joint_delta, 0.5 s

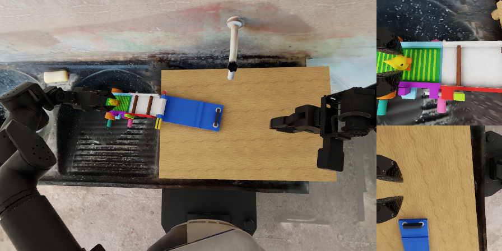R joints 100 -108 -98 -105 0 -49 68, 361 -213 161, -5 41 -91, 18 90 39, 24. L joints 84 138 6 -45 69 -47 -41, 490 395 -23, 10 -45 -89, -98 9 -16, 26. Camera 281 -5 890, 12 9 -99, 1 -100 -9

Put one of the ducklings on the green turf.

R500500500500500500500501 L504502501501500501505474
